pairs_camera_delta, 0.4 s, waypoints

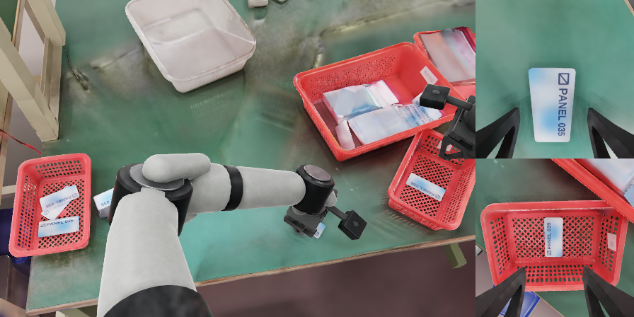R 421 -26 823, -12 44 89, 55 -72 43, 51. L 148 133 896, 0 52 85, -56 71 -44, 59. Camera 850, 0 -52 -85

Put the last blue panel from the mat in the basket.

R: position x=+0 y=+0 z=+0 grip=+1 | L: position x=+0 y=+2 z=+5 rotation rx=+0.1 ry=+0.2 rz=+0.1
